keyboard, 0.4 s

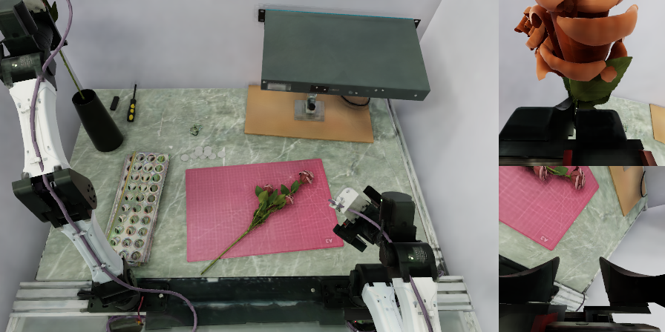R 307 812 339, -16 70 70, 59 -49 64, 86. L -473 530 708, -26 16 95, 96 0 27, 2. Camera 949, 1 85 52, 100 -1 0

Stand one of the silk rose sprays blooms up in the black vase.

L> d1 f40 s3 x2
